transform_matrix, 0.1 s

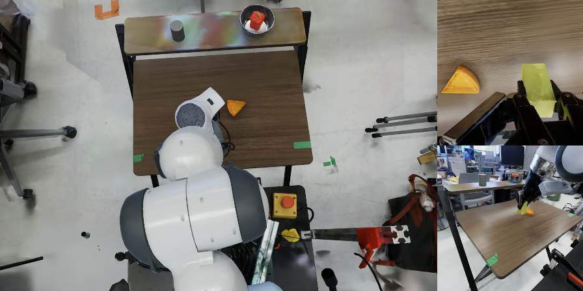R 581 71 79, 38 -2 -92, 8 100 1, 30. Camera 159 16 1158, 28 0 -96, -3 -100 0
matrix: -0.920 0.080 0.384 0.581 0.079 0.997 -0.019 0.071 -0.384 0.013 -0.923 0.079; gripper: 0.030

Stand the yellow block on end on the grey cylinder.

matrix: -0.930 0.020 0.368 0.630 0.017 1.000 -0.009 0.082 -0.368 -0.002 -0.930 0.140; gripper: 0.000
